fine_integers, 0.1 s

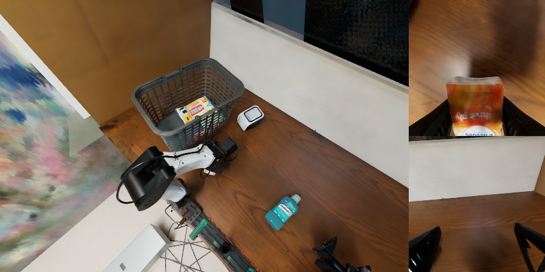R 242 -268 181, 99 -7 -8, -7 -100 -2, 97. L 207 254 46, 19 18 -97, 42 -91 -8, 53. Camera -44 64 819, 38 36 -85, 69 -72 0
24160,-26809,18116,22770,-967,21106,9660,20735,25437,4618,-29240,-6230,-3314,5326

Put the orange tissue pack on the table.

24159,-26809,18124,22760,-972,21120,9660,19951,25803,3000,-28919,-6376,-3255,4845
